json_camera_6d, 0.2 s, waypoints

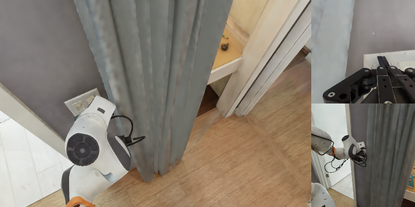R -214 24 789, -18 -24 95, -96 26 -12, 0. Camera 1857, 0 -47 -88
{"arm": {"position": [-0.214, 0.024, 0.789], "rotation": [0.217, 0.937, 0.275, -0.960, 0.256, -0.117], "gripper": 0.000}}

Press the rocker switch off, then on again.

{"arm": {"position": [-0.226, 0.015, 0.794], "rotation": [0.197, 0.943, 0.268, -0.964, 0.236, -0.124], "gripper": 0.000}}
